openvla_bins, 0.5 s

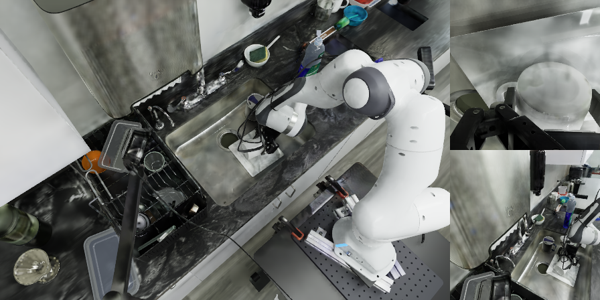R 151 -16 1310, -37 55 75, 38 83 -42, 75. Camera 1204, 0 -45 -89

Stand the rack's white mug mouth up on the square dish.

127 127 128 127 128 128 255
